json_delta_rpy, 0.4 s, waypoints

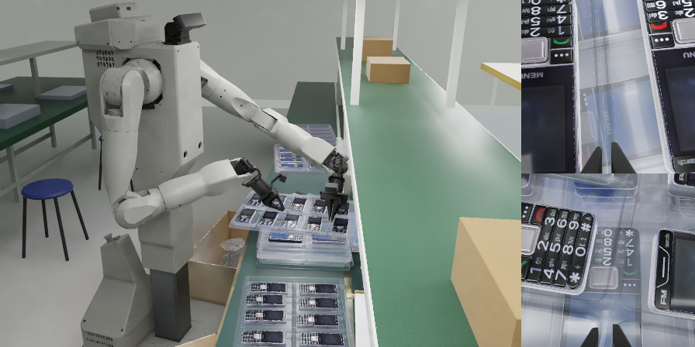R 467 58 124, 67 16 -73, 26 -96 3, 8. L 660 48 117, 3 -65 -76, -100 -4 -1, 5. Camera 996 -1664 920, -31 89 -34, 94 34 0

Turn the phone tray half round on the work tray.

{"right": {"position": {"x": -12.3, "y": -11.5, "z": 32.2}, "rotation": {"roll": 1.3, "pitch": -1.0, "yaw": 8.1}, "grip": 0.00}, "left": {"position": {"x": -15.2, "y": 11.8, "z": 33.6}, "rotation": {"roll": -1.4, "pitch": -0.1, "yaw": 8.2}, "grip": 0.00}}
